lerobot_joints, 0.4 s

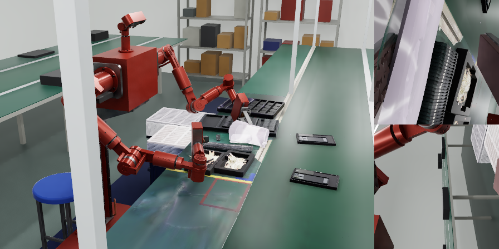R joints 133 -100 -86 -40 78 108 -7, 319 17 152, -39 92 0, 0 0 -100, 71. L joints -118 -94 43 -96 -44 111 -15, 491 385 75, 55 -70 -45, 28 -35 89, 46. Camera 896 -1679 841, -32 88 -34, 94 34 0
{"right_j1.pos": 133.4, "right_j2.pos": -99.7, "right_j3.pos": -86.3, "right_j4.pos": -39.9, "right_j5.pos": 78.0, "right_j6.pos": 107.8, "right_j7.pos": -7.4, "right_grip.pos": 76, "left_j1.pos": -118.4, "left_j2.pos": -94.2, "left_j3.pos": 43.3, "left_j4.pos": -96.5, "left_j5.pos": -44.0, "left_j6.pos": 111.4, "left_j7.pos": -14.9, "left_grip.pos": 49}

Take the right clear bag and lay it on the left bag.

{"right_j1.pos": 133.4, "right_j2.pos": -99.7, "right_j3.pos": -86.3, "right_j4.pos": -39.9, "right_j5.pos": 78.0, "right_j6.pos": 107.8, "right_j7.pos": -7.4, "right_grip.pos": 77, "left_j1.pos": -118.7, "left_j2.pos": -94.8, "left_j3.pos": 44.5, "left_j4.pos": -97.1, "left_j5.pos": -42.6, "left_j6.pos": 111.1, "left_j7.pos": -15.4, "left_grip.pos": 100}
